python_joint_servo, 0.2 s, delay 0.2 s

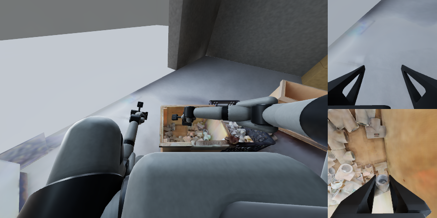R joints -48 27 -80 -90 9 63 -16, 488 -114 140, 31 -13 -94, 93 -14 33, 32. L joints 6 14 0 -98 -1 39 -1, 593 272 122, 75 11 -65, -3 -98 -20, 89. Torso joints 15. Base. Camera 63 60 740, 69 0 -72, 0 -100 0
right.servo_j([-0.831, 0.473, -1.392, -1.567, 0.163, 1.100, -0.282])
right.gripper.move(0.032)
left.servo_j([0.102, 0.245, -0.007, -1.704, -0.009, 0.683, -0.009])
left.gripper.move(0.089)
torso.move(0.015)
base.move(0.000, 0.000, 0.000)

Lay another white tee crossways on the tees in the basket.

right.servo_j([-0.941, 0.721, -1.342, -1.894, 0.344, 1.236, -0.245])
right.gripper.move(0.021)
base.move(0.000, 0.000, -0.001)
